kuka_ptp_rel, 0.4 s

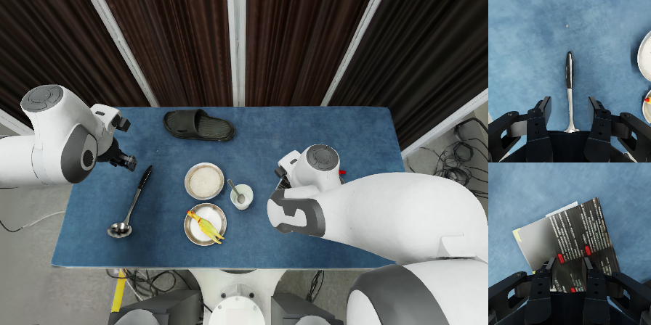R joints -3 13 7 -151 -7 164 -73, 421 -212 38, 0 0 -100, 62 -78 0, 32. L joints -27 -4 34 -143 4 139 -24, 462 311 179, 0 0 -100, -29 -96 0, 45. Camera 194 -50 893, 37 1 -93, 3 -100 0

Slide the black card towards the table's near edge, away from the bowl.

R: PTP_REL {A1 0.35, A2 1.32, A3 -0.51, A4 0.30, A5 -0.53, A6 1.03, A7 0.37}
R: GRIP(32.3)
L: GRIP(45.3)
